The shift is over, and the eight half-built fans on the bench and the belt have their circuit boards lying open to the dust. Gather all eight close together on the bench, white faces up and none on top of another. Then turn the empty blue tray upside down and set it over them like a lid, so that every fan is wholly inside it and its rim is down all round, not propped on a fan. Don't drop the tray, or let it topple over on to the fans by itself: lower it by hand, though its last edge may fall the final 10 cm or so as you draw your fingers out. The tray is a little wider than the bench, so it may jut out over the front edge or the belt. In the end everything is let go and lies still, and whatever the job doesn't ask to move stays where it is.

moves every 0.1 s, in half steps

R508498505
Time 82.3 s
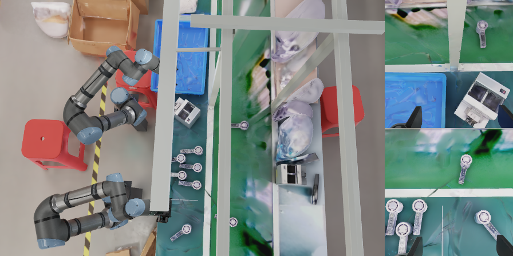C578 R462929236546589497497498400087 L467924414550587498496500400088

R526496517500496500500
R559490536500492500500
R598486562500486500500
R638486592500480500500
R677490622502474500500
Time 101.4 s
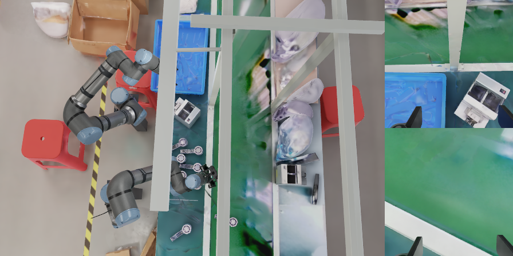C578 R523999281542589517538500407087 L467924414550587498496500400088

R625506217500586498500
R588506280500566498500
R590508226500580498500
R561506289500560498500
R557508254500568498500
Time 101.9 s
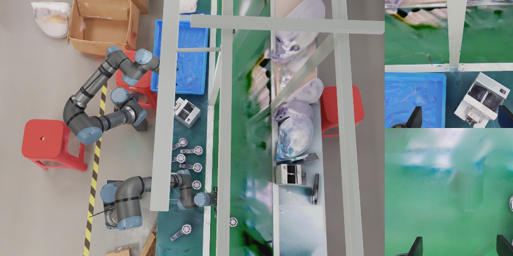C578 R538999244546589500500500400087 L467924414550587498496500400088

R542508255500566498500
R531506286500558498500
R520506343500542498500
R510504400500526500500
R503504446500514500500
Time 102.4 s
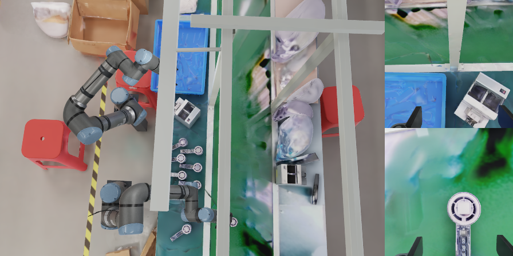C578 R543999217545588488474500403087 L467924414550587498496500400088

R501502474500506500500
R499502486
R499502494
R498502496
hold
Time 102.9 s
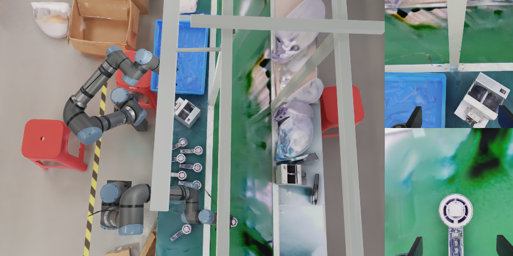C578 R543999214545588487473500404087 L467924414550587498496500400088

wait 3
R506510501
R514518497
R523526494
R529530493
R533532491
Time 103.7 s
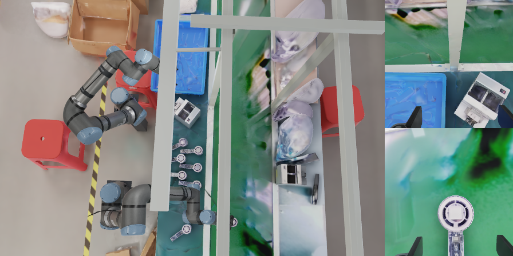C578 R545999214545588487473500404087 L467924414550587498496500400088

R533534491
R535534491
R533534491
R531536493
R529538493
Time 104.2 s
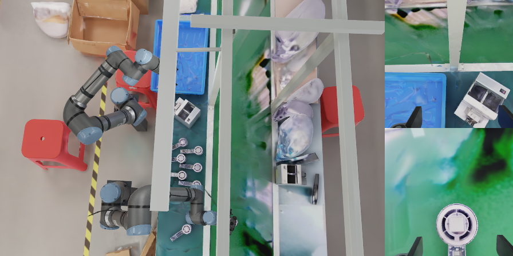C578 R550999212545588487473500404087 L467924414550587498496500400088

R527540493
R527540493
R523538494
R521534494
R514524497500500500460
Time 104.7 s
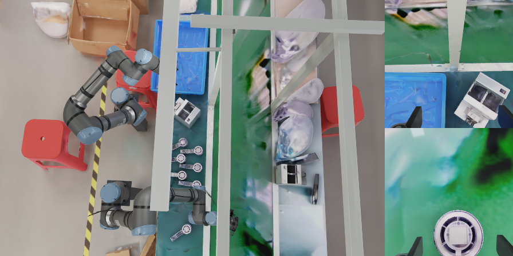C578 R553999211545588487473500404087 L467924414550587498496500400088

R510516499500500500460
R506508499500500500460
R504504500
R504500500500500500460
R502500500500500500460
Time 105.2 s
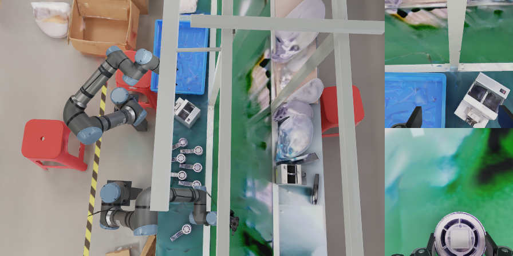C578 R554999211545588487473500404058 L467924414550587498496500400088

R502500500500500500460
R500500500500500500460
R500500500500500500460
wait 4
R500456500
R500412500
R500368500
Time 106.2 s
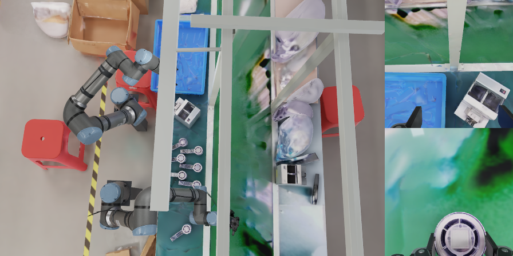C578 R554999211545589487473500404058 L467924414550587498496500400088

R502338500
R500368500
R500406500
R500444500
R500470500
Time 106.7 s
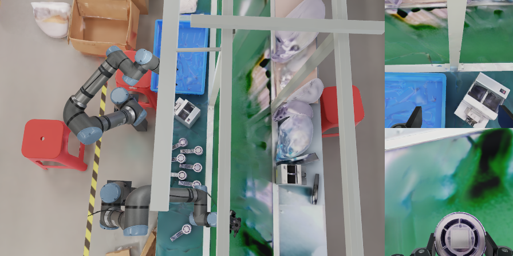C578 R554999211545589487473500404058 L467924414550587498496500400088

R500482500
R500490500
R502496500
hold
hold
